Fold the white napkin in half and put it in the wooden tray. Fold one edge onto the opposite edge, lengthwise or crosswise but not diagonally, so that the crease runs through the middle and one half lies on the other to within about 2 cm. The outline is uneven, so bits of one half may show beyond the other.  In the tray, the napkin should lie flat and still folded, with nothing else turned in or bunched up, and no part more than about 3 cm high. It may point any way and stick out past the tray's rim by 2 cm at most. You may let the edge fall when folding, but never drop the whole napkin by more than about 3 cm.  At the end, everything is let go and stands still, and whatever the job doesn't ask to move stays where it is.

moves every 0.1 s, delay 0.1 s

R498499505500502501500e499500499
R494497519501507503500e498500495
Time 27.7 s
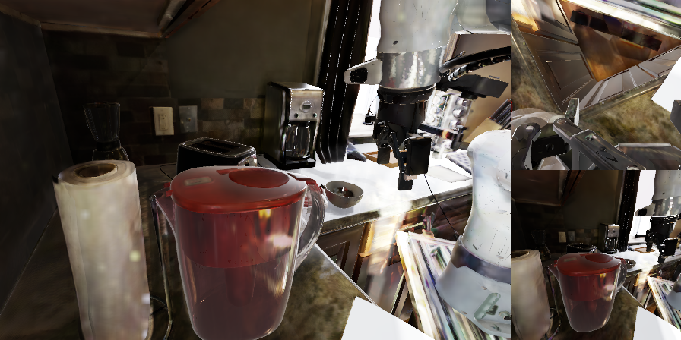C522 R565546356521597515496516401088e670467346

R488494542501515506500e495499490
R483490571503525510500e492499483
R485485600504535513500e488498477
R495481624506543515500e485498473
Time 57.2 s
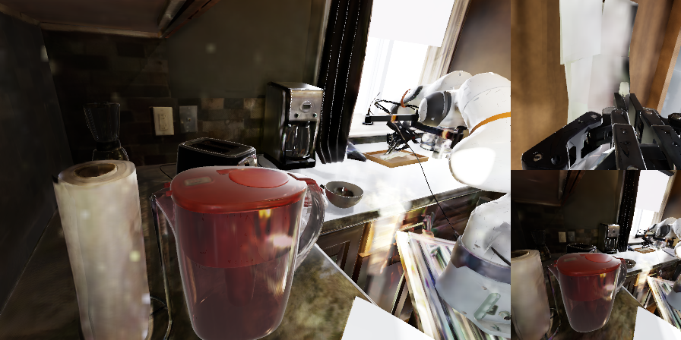C522 R685595570483592536451460577009e652519435

R499498501
R499498500
R499498499
R499499498
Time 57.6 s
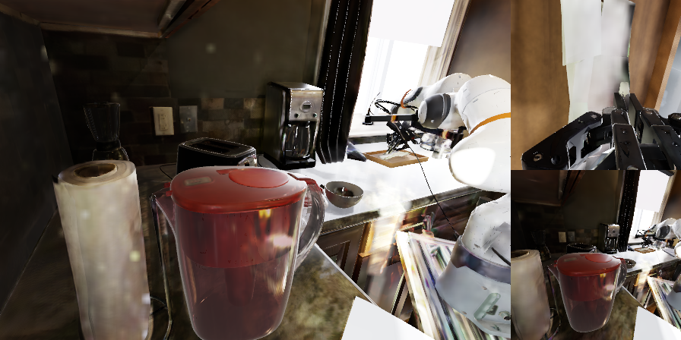C522 R685594571483591538451459577009e652521435

R499500497
R499501497
R500500497
R500500498
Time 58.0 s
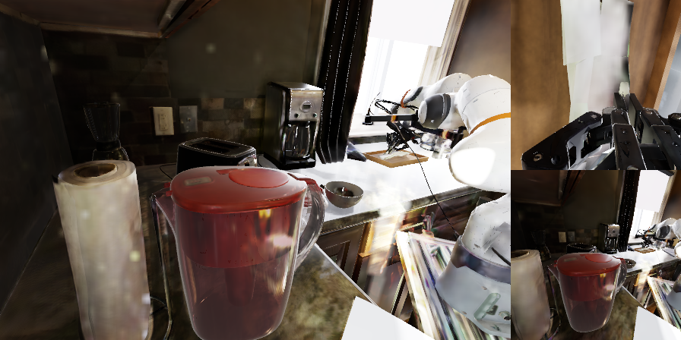C522 R685594571483591537450460577009e652521435

hold
hold
hold
R500499499500500500514
R500499499500500500514
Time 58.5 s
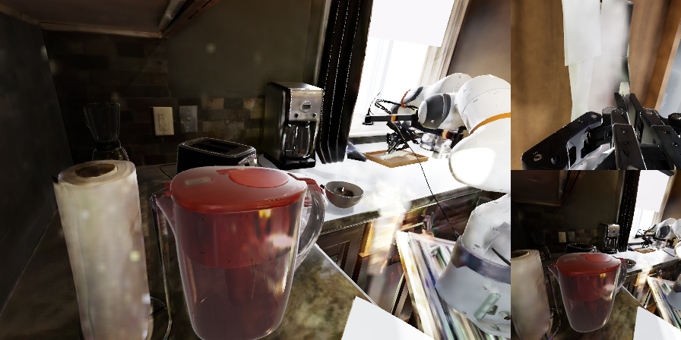C522 R685595571483591537450460577009e653521435

R500499499500500500514
R500499499500500500505
hold
hold
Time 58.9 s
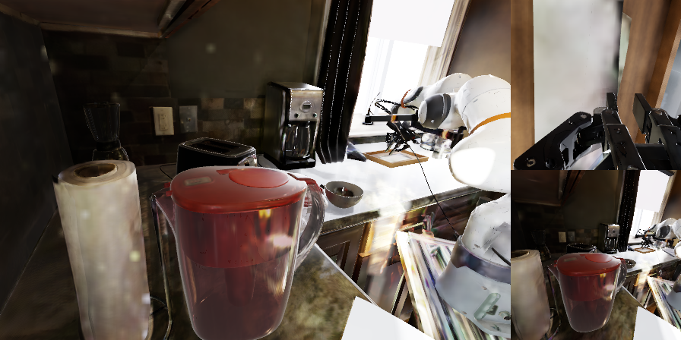C522 R685595571483591537450460577023e653521435

hold
hold
hold
hold
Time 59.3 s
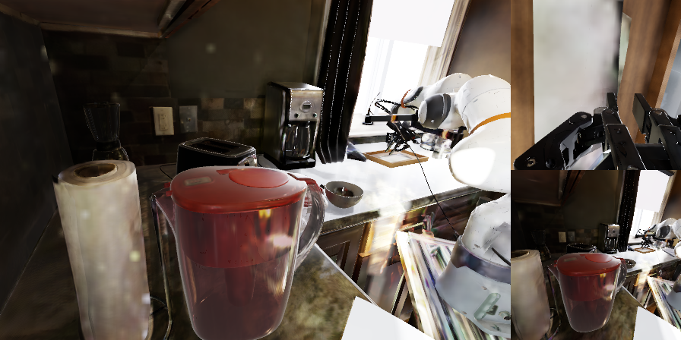C522 R685594571483591537450460577023e653520435

hold
R500494499
R500489499
R501476495500500500538
R502466491500500500538
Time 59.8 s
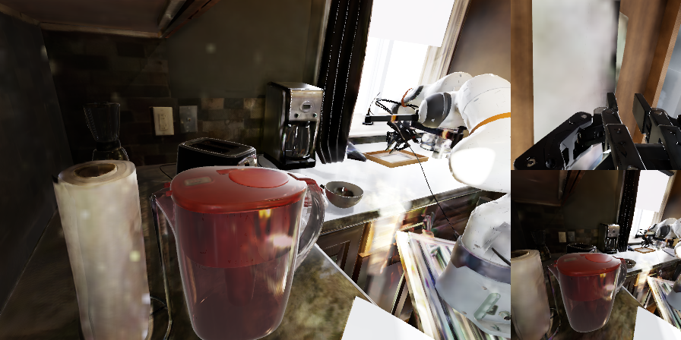C522 R685592571483591537450459576024e652518434

R504457484499500500536
R505452478498500501527
R506450473498500501518
R507450471498500500509
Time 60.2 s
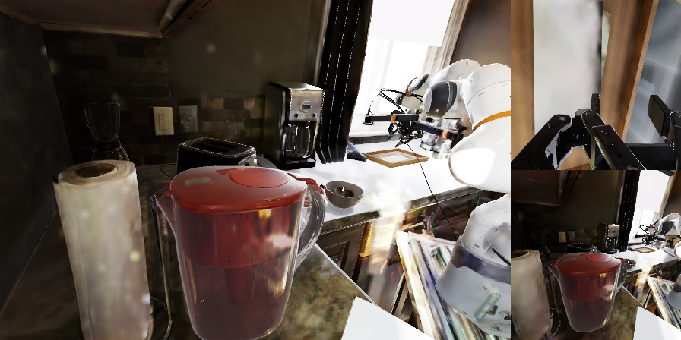C522 R686578568483591538450458576060e652509431

R505467476
R502483483
R500498489
R500505494
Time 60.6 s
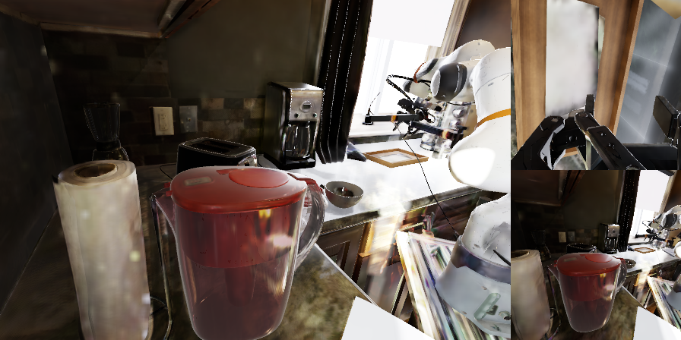C522 R687568563482591538450458576061e651499428

R500507497
R501504500
hold
R501499502
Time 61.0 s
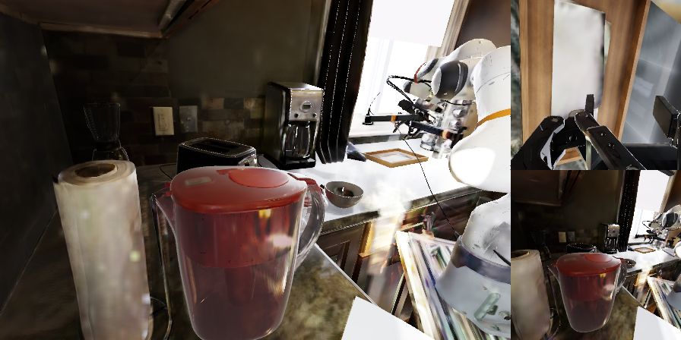C522 R687570562482591537450459577061e651499427

R501499502
R501499502
R501499502
R501499502
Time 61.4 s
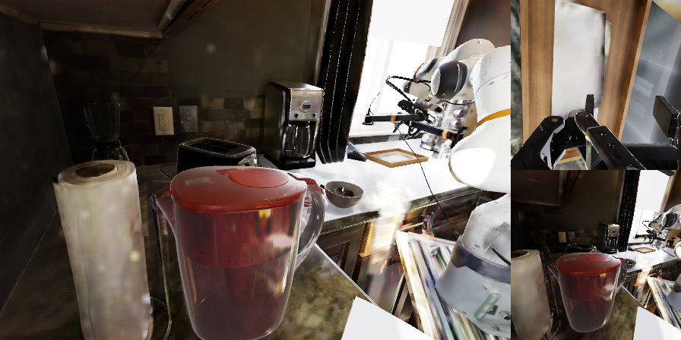C522 R687570562482592536450460577061e651499427

R501499502
R501499502
R501499502
R501499502
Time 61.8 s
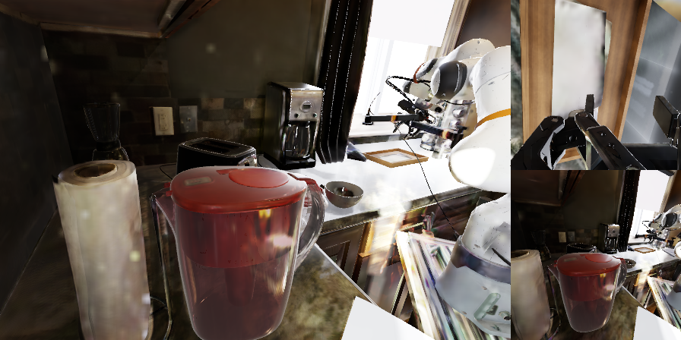C522 R687570562483591537450460577061e651499427

R500500502
hold
hold
hold
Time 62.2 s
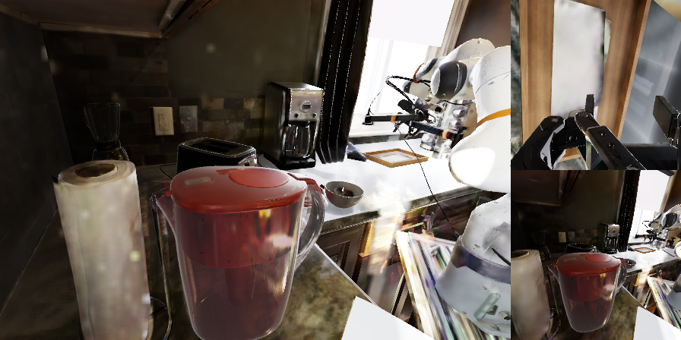C522 R687569562483591537450460576061e651499427

hold
hold
hold
hold
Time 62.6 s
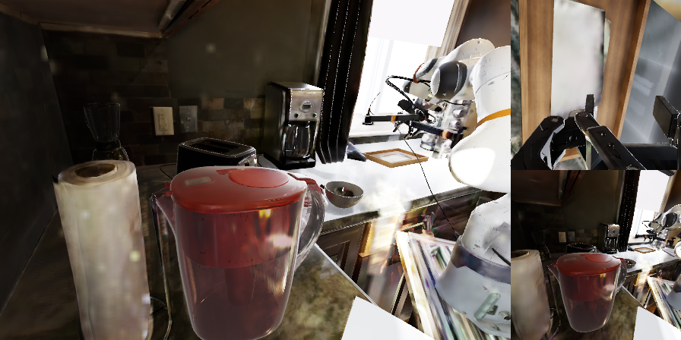C522 R687569562483591537450460576061e651499427

done
